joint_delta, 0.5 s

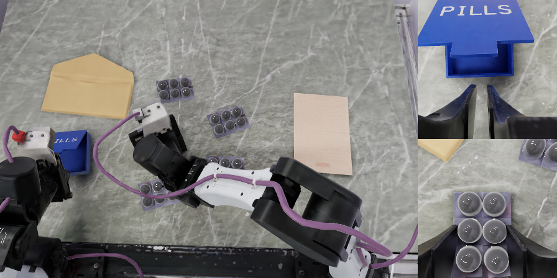R joints 64 121 65 19 30 19, 292 116 32, 76 41 -51, 48 -88 1, 50. L joints -4 26 16 -34 -8 -7, 187 307 73, 73 7 -68, 10 -99 1, 11. Camera 15 -10 833, 33 0 -94, 3 -100 1

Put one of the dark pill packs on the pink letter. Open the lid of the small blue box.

R500500500500500500495 L552812703576527529489
